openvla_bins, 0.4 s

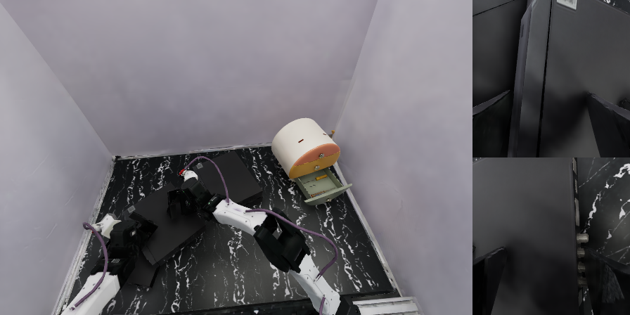R -226 197 882, -69 4 72, 71 -13 69, 85. L -346 273 819, -33 -17 93, 61 -79 7, 86. Camera 873, -3 -65 -76

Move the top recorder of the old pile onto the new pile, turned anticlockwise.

132 115 119 130 135 127 242 130 116 116 119 120 133 240
